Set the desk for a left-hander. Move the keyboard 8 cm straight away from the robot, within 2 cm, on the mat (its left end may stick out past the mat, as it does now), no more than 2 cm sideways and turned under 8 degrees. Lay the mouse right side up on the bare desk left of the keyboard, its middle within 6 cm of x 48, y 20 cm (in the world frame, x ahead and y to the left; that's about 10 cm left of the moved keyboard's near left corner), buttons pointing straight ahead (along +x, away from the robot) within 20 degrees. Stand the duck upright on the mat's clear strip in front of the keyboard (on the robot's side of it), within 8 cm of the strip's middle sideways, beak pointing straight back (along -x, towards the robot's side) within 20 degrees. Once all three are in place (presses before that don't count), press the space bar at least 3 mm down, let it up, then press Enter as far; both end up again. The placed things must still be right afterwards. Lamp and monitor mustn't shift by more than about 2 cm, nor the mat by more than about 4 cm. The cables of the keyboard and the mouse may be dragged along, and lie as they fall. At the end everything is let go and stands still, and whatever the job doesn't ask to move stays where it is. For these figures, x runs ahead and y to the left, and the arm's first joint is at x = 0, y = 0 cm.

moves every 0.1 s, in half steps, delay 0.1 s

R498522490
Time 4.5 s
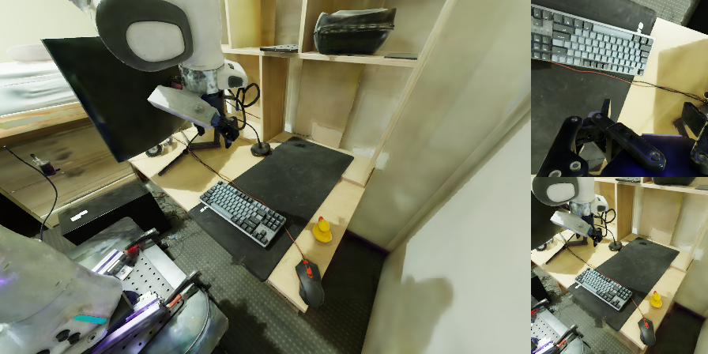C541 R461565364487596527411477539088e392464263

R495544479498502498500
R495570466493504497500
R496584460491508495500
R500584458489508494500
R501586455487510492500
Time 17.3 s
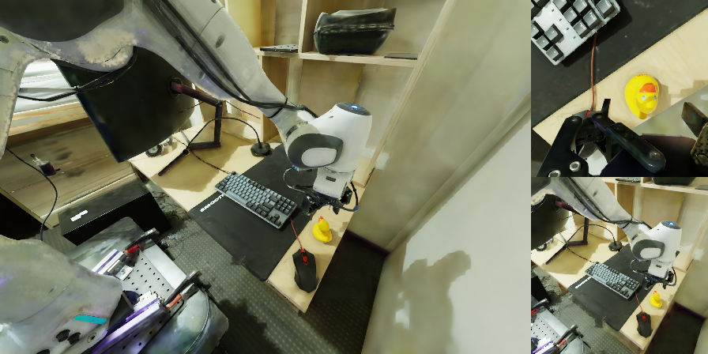C541 R546620337502600500597498525088e442496319

R507498509501508506500
R502496510501506506500
R498494512501506506500
R496492513501506506500
R496490513501506506500
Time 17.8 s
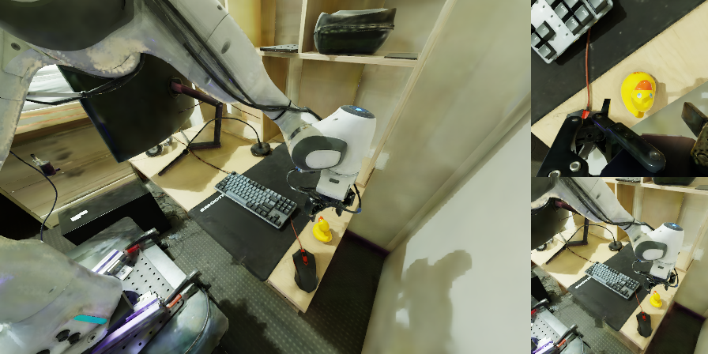C541 R548621336502600500597498524088e444498319

R496490511501506504500
R497492509
R497494505
hold
hold
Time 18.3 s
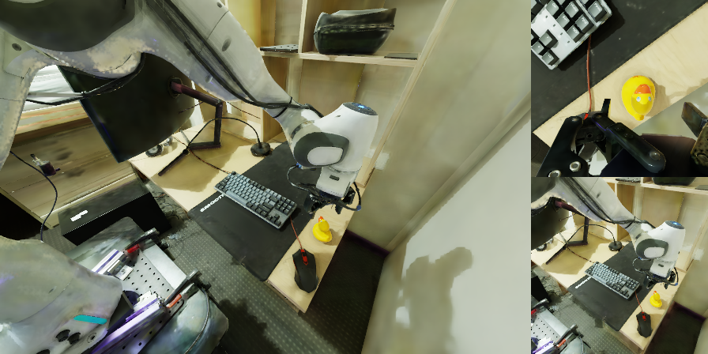C541 R548619338500600500598500521088e444498319

hold
hold
hold
hold
hold
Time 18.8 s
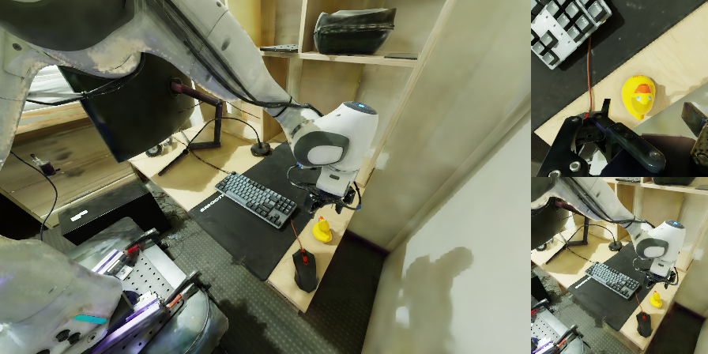C541 R548619338500600500598500521088e444498319

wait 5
R506504489502496500500
R515508479502494500500
R515524479502494500478
R514536484502494500478
R511536492502494500482
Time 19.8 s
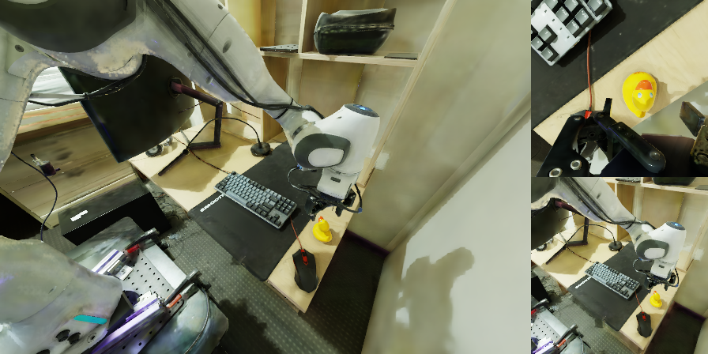C541 R548621336500600499598501521079e444499319

R512536500502494498492
R515532506504494497500
R517528507504494497500
R519524507504494497500
R521524507503494495500
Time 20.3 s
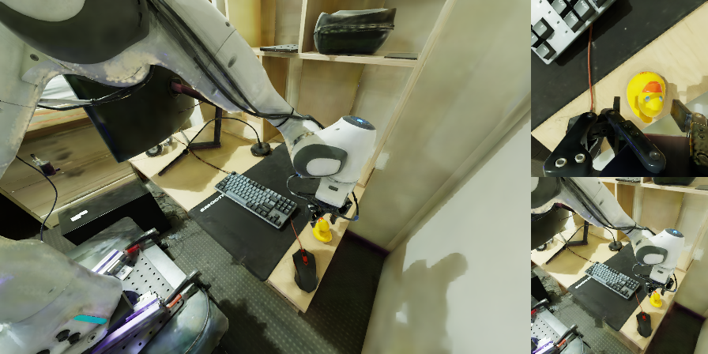C541 R547626335498600498598502521066e445502320

R521522507505494495500
R521524507505494495500
R519518505505494495500
R519512505504494497500
R519506507504496497500
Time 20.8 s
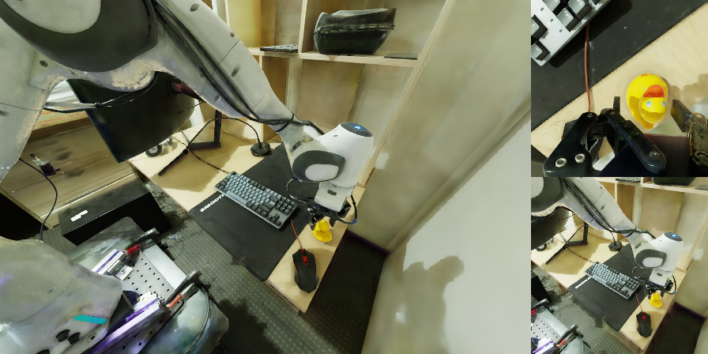C541 R547630334498600498598502522066e446503321

R519504507504496497500
R519502507504496497500
R517504505504496497500
R515504504504496497500
R512504502
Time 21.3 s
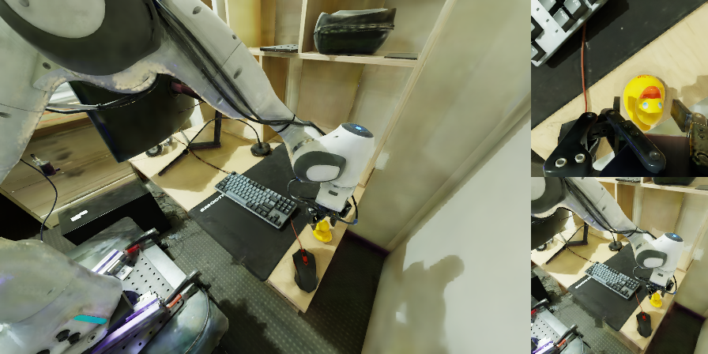C541 R549630335499600500597501523066e447504321

R506502501
hold
hold
hold
hold
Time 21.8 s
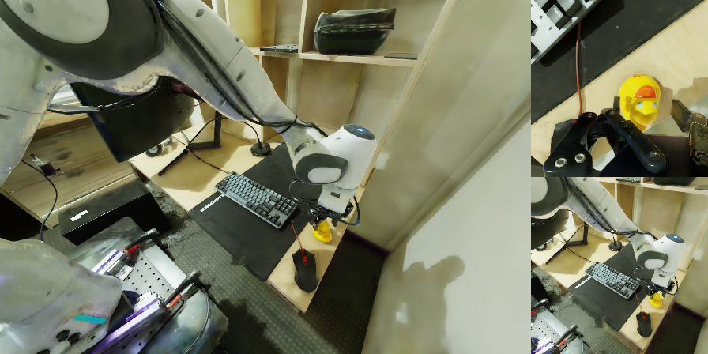C541 R550631335500600500597500524066e448505320

hold
hold
R498500500500500500460
R498500500500500500460
R498500500500500500460
R498500500500500500460
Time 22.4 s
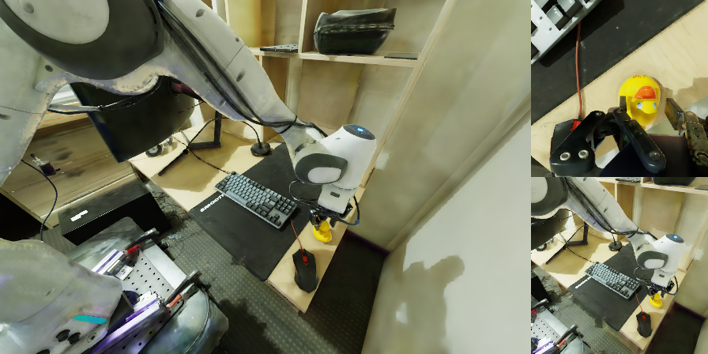C541 R550631335500600500597500524043e448505320

R498500500500500500460
R498500500500500500467
R496478499500500500475
R494456499500500500477
R482420501500500500477
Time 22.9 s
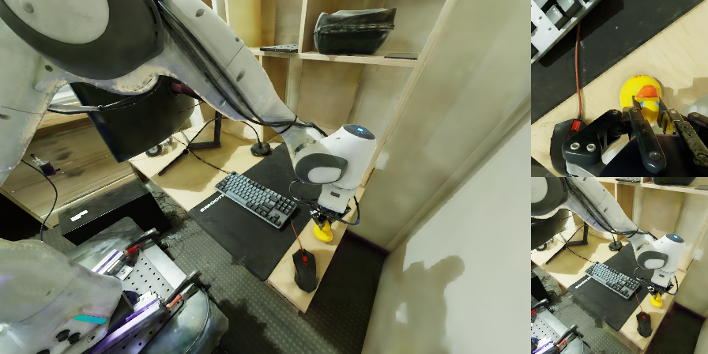C541 R550630335500600500597500524023e448504320

R466388501500500500477
R459404498
R456432493497500507490
R461464486497502507490
R469486481495502507490
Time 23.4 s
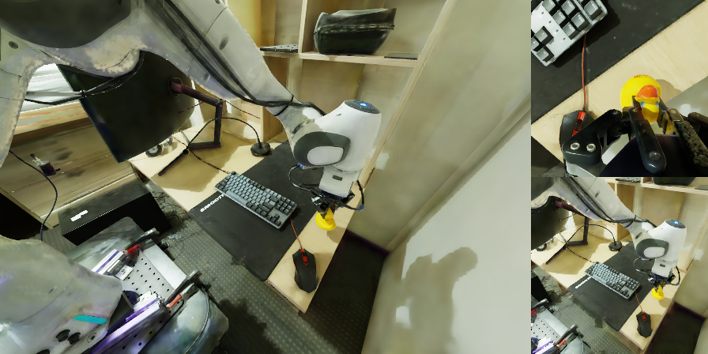C541 R549617338503600503597497524023e443497319

R475492480493502507490
R479492481493502505490
R482488487495502505490
R487486494
R492490499
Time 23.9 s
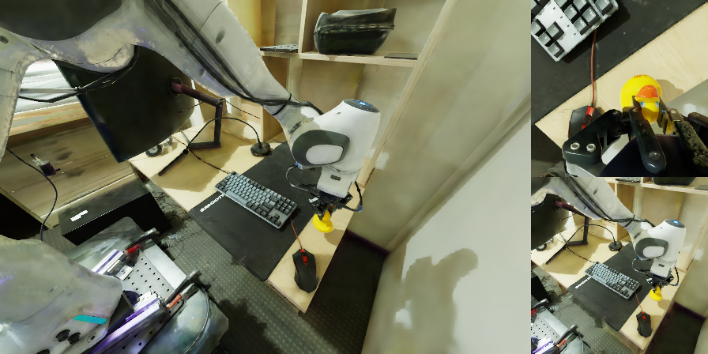C541 R547617336500600500597500524023e442496318

R496494501
hold
hold
R504504499
R504504499
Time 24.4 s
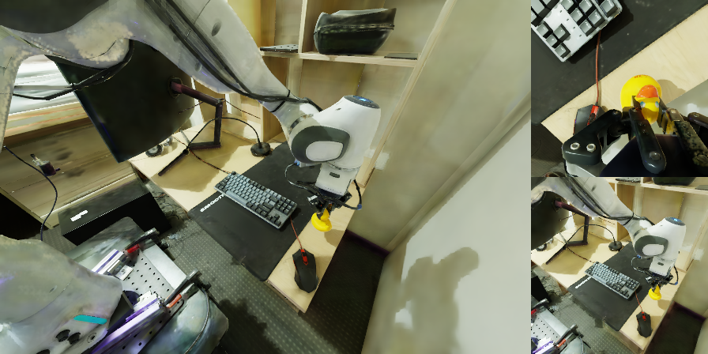C541 R546616336499600500597501524023e441494318

R504502501
R504502501
R504502501
R504502501
R504502501
R504502501
R504502501
R504502501
R504502501
R504502501
R504502501
R476496502500490498490
R448488504500480498490
R430484503500464500490
R419478502502452500490
R417476499504446499490
R418476496506444499490
R418478496508442499490
